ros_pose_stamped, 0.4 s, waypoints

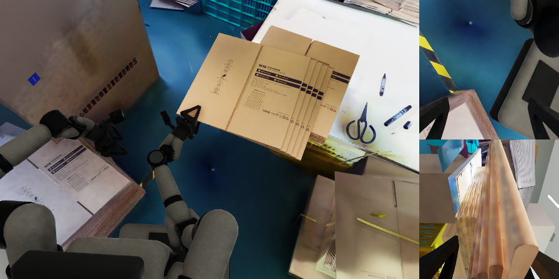R 559 -93 509, 85 -53 -1, 1 -1 100, 57. L 404 168 519, 0 -55 -83, -83 -47 31, 78. Camera 3 -196 1415, 44 5 -90, 6 -100 -3
right_pose: {position: {x: 0.5588, y: -0.0933, z: 0.5087}, orientation: {x: 0.622, y: 0.345, z: 0.342, w: 0.614}}
right_gripper: {position: 0.0566}
left_pose: {position: {x: 0.4042, y: 0.1682, z: 0.5192}, orientation: {x: 0.847, y: -0.448, z: 0.133, w: 0.255}}
left_gripper: {position: 0.0780}

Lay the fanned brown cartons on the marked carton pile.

right_pose: {position: {x: 0.5045, y: -0.0719, z: 0.5079}, orientation: {x: 0.612, y: 0.365, z: 0.359, w: 0.602}}
right_gripper: {position: 0.0575}
left_pose: {position: {x: 0.4215, y: 0.1649, z: 0.5181}, orientation: {x: 0.857, y: -0.386, z: 0.159, w: 0.302}}
left_gripper: {position: 0.0772}
